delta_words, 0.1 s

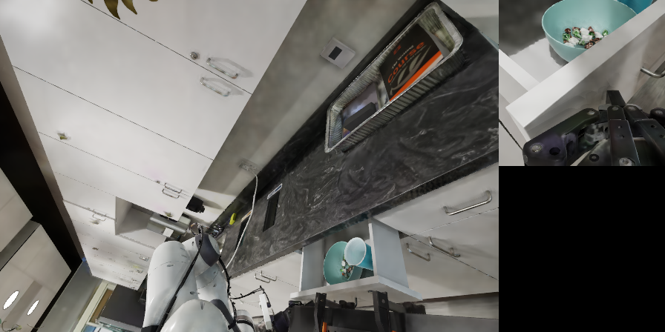R -663 627 608, 83 51 23, 27 -1 -96, 0. Camera 529, -38 20 90, 47 88 0

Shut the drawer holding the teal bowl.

R right 25 up 8 away 46 tipaway 1 ccw 2
